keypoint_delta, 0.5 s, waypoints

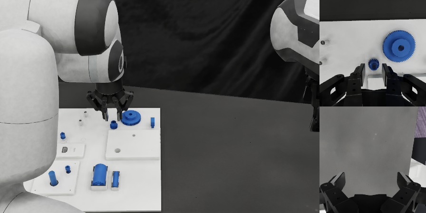R 314 593 647, 2 100 2, -11 2 -99, 85. L -139 852 920, 1 100 1, 100 -1 -1, 29. Camera 908, 0 67 75, 100 0 0

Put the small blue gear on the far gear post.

L503509499491502499500500498
